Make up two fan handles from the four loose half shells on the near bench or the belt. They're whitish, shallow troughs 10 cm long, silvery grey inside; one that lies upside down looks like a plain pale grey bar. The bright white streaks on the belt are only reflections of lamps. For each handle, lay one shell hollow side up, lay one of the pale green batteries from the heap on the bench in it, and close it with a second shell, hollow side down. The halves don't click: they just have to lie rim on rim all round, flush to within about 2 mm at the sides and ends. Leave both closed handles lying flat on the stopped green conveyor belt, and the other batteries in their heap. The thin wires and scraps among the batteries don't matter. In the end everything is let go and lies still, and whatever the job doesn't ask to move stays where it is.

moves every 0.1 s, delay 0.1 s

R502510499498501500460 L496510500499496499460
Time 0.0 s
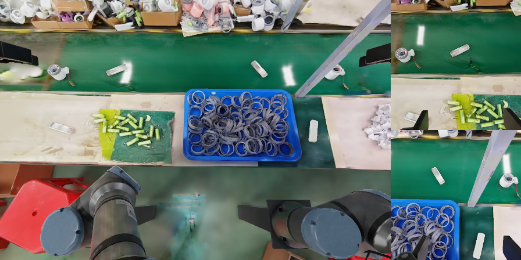C569 R602587322501588547600499500087 L396587323500587550600501499088

R505520497497502501460 L491521499497492498460
R510542495494504501460 L482543498494483495460
R514561493491506502490 L474562497491476493490
R518579490488507502466 L466580496489469491466
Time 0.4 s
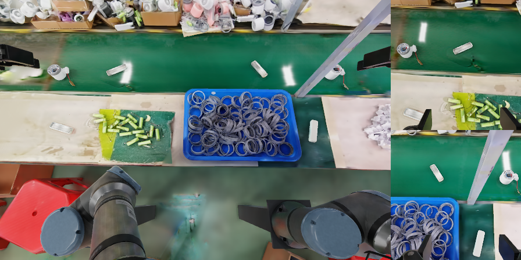C569 R603593321501590544600499498066 L393593322498588547600498508066

R520591489486509503480 L462591496487464490481
R522598487485509503494 L459598495486461490500
R523602486484510503500 L458602495486460490500
R524604486484510503500 L457604494485459490500
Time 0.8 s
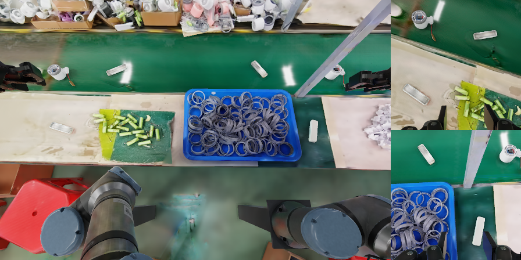C569 R608615319502594534600501491046 L383615322493593536592493538047

R524605486484510503500 L457605494485459489500
R524605485484510503500 L458605494485459489500
R524605485484510503500 L458605493485458489500
R524604485484510503500 L458605493485458489500
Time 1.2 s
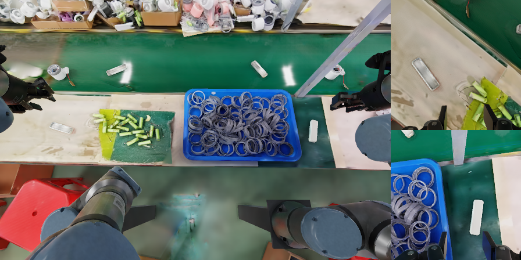C569 R614640316502598520599501483046 L373640321492597521573491567047

R523604485484510503500 L458604493485458489500
R521596486485509503500 L461597493486462490500
R519588487486508503500 L465589494487465491500
R516570489489506502500 L472572495490472493500
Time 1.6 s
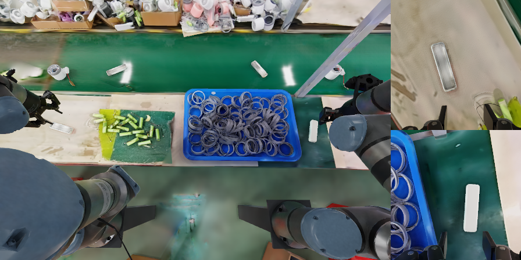C569 R619664313501600507597501475046 L363664319496600507546495588047

R512555491491505502500 L478557496492478494500
R508536493494503501500 L486538497495485496500
R505522496497502501500 L491523498497491498500
R503512497 L495512499498495499500
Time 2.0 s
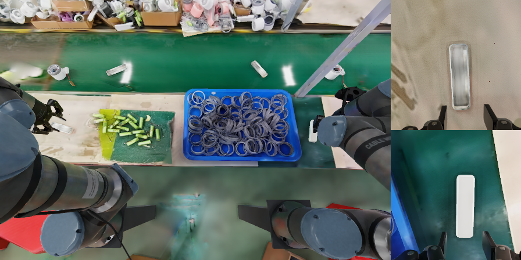C569 R622676311500600500596500471046 L358676318500600501530499595047

R502506499 L496505499
R501503499 L498502500
L498500500
L498500501
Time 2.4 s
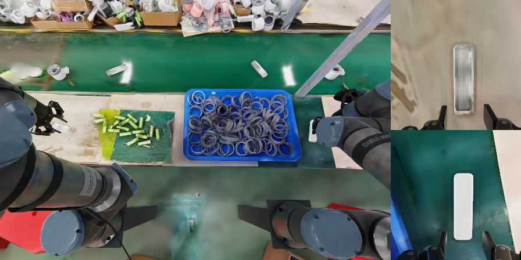C569 R623678311500600500596500471046 L358678318500600500528500596047

hold
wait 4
R502504507 L491505503
R504508513 L481510506
R506515520 L478519507
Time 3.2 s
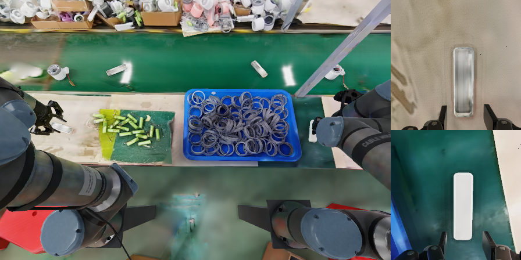C569 R623679311500600500596500471046 L356678319500600500528500596047

R508520526 L478526507
R507523522 L484528505
R505525517 L490528503
R503523511 L495521501
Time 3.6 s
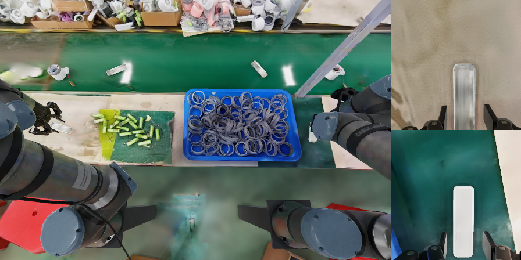C569 R624683316500600500596500471046 L351684320500600500528500596047

R502522507 L498514500
R501515504 L501509498500501500460
R501511501 L502504498500501500460
R500505500500501499460 L502502498500501500460
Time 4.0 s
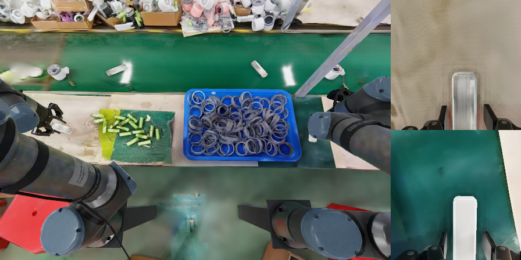C569 R625688318500600500596500471046 L350687321500600500529500596047

R500502500500501499460 L502502498
R500500500500501499460 L502501498500500499462
L502501498500500499473
R500500500500500500462 L502501498500500499473
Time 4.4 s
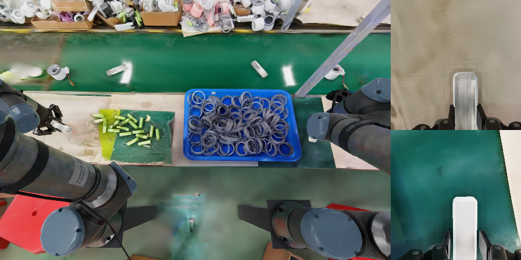C569 R625688318500600500595500470027 L350687321500600500529500596028

R500500500500500500473 L502501498500500499473
R500500500500500500473 L502501499
R500500500500500500473 L502501499
L502501499
L502501499
L502490499
L502479499
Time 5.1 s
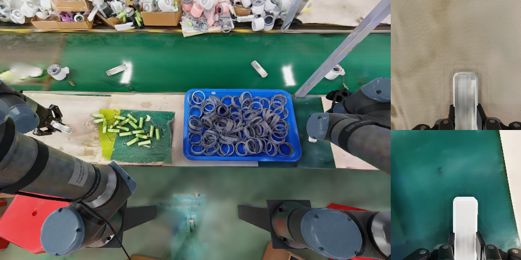C569 R625688318500600500595500470027 L350687320500600500529499596028

L518467510499505500490
L532457522500510501490
L553459537500516501490
L570464547500521501490
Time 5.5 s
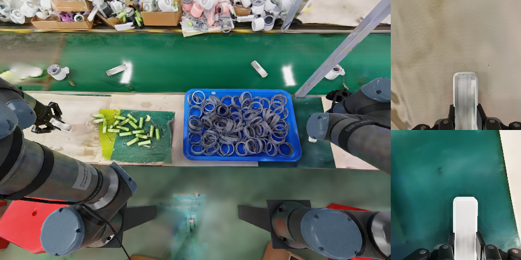C569 R625688318500600500595500470027 L356680323501600500534500594028

L583472554500524501490
L590478558500526501490
L594483559501527500490
L596488560501528500490
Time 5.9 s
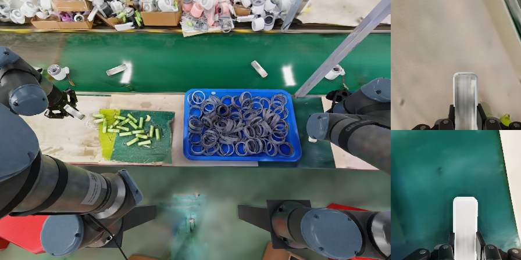C569 R625688318500600500595500470027 L375673336500600500552500586028

L597491561500528500490
L598493562500529500490
L599495562500529500490
L599497562500529500490
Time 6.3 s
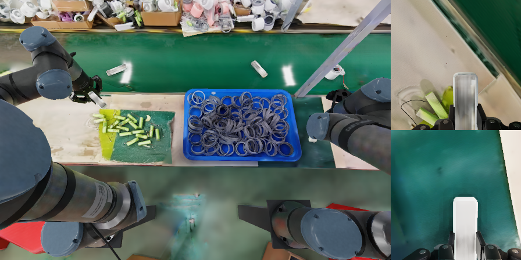C569 R625688318500600500595500470027 L398672350500600499570500571028

L600498562501529500490
L600499562501529500490
L600500562501528500490
L600501561500528500490
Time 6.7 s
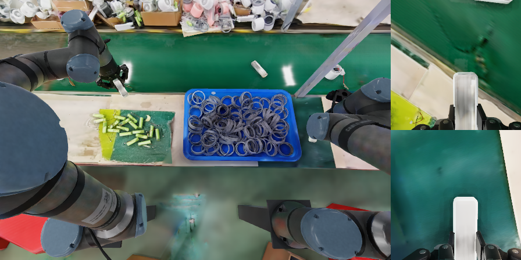C569 R625688318500600500595500470027 L421671365500600500585500552028

L600502561500528500490
L600503561500529500490
L600505561500529500490
L600506561501529500490
